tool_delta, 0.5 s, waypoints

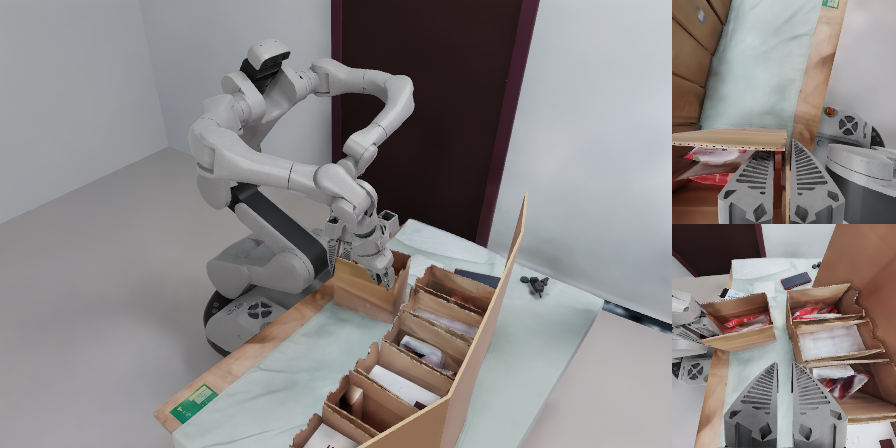R 126 878 1006, 25 93 27, 75 -1 -66, 25. L 9 1011 1219, -9 98 -18, -90 0 44, 28. Base. Camera 1144, 0 57 82, 100 0 0

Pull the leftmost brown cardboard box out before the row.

R500500500500500500501 L498507420499499500501 B500500500
